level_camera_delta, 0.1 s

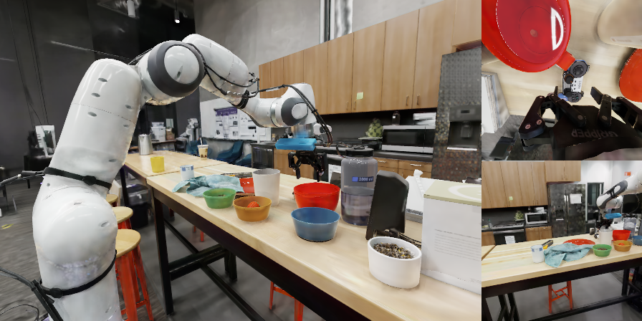R 240 221 847, 10 99 11, -72 0 69, 80. Camera 294, -1 16 99, 100 6 0

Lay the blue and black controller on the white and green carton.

R501506502500500500499
